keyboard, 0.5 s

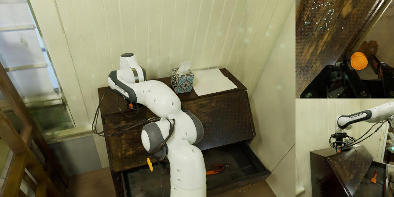R -94 804 845, 1 100 -2, -73 2 68, 50. Camera 1074, 1 66 75, 100 -1 0

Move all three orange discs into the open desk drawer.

> a1 r4 s1 k1 x39
